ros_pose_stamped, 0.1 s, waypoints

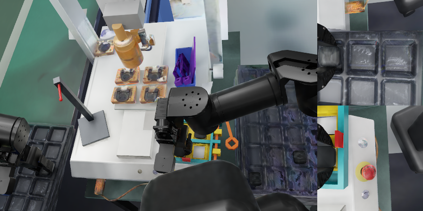R 365 -3 31, -2 -4 -100, 41 91 -4, 37. L 447 441 32, 0 0 -100, 40 92 0, 37. Camera -1 -9 967, 50 3 -86, -25 -95 -18
right_pose: {position: {x: 0.3648, y: -0.0027, z: 0.0309}, orientation: {x: -0.212, y: -0.977, z: 0.021, w: 0.005}}
right_gripper: {position: 0.0369}
left_pose: {position: {x: 0.4474, y: 0.4408, z: 0.0319}, orientation: {x: 0.205, y: 0.979, z: 0.002, w: 0.002}}
left_gripper: {position: 0.0367}

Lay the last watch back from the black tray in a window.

right_pose: {position: {x: 0.3651, y: -0.0031, z: 0.0308}, orientation: {x: -0.210, y: -0.978, z: 0.016, w: 0.009}}
right_gripper: {position: 0.0497}
left_pose: {position: {x: 0.4475, y: 0.4408, z: 0.0318}, orientation: {x: 0.207, y: 0.978, z: 0.001, w: -0.002}}
left_gripper: {position: 0.0000}
